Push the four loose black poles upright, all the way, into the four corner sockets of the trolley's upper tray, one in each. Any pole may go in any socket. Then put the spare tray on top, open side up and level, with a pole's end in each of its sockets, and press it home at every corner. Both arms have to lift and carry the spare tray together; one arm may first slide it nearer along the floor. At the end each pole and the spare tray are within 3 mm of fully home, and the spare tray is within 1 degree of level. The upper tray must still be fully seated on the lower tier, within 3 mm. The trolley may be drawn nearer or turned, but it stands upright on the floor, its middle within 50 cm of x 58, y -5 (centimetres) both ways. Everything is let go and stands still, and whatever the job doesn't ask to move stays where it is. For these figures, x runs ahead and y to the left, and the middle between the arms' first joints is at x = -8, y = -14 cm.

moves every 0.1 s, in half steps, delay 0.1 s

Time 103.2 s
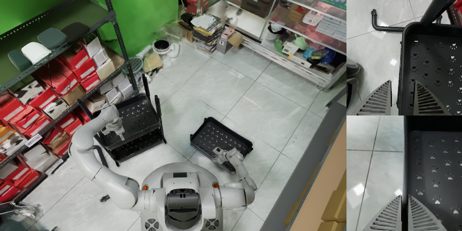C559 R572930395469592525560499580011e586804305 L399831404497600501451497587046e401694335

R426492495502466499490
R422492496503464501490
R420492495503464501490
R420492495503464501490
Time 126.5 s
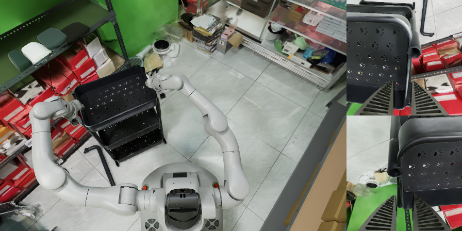C559 R455754466460568562412491454034e540718361 L354751413483583553411510456034e386684295

R494494496 L504500501
R496494495 L504500501
R497494497 L504500501
R497494497 L504500501
R497496497
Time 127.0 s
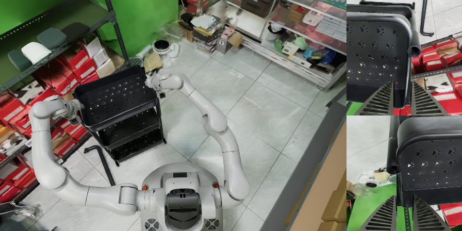C559 R454753465460567562412490453034e540717361 L354751413483583553411510456034e387684295

R497498499
hold
hold
hold
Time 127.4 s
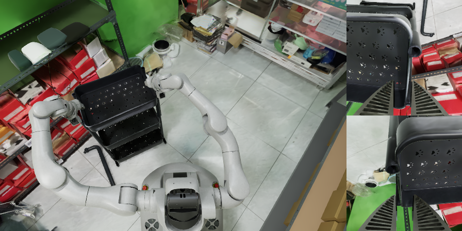C559 R454753465459567562412490453034e540717361 L354751413484583553411510456034e387684295

hold
hold
hold
hold
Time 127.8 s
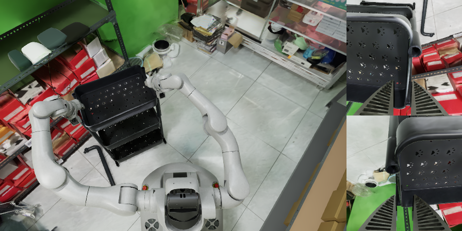C559 R454753465459567562412490453034e540717361 L354751413484583553411511456034e387684295

hold
hold
hold
hold
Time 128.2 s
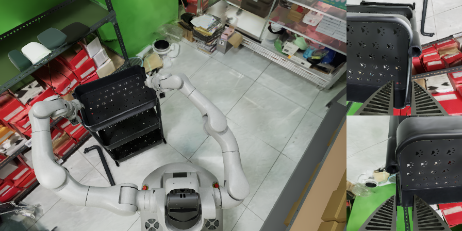C559 R454753465459567562412490453034e540717361 L354751413484583553411511456034e387684295

hold
hold
hold
hold
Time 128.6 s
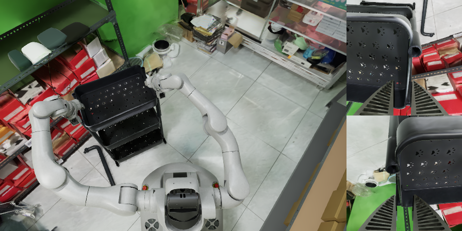C559 R454753465459567562412490453034e540717361 L354751413484583553411511456034e387684295

done
